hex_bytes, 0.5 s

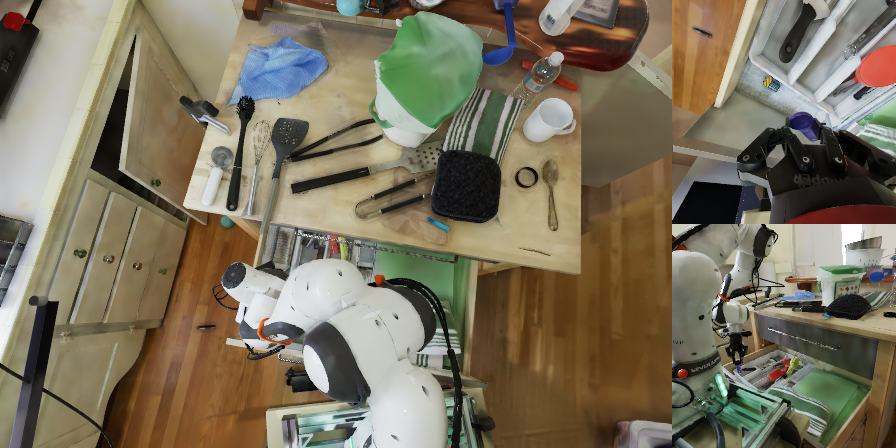R -172 1171 -10, 21 94 -26, 91 -9 41, 44. Camera 914, 0 97 24, 100 0 0

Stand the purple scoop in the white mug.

70EB864DF6368A0A2CF56
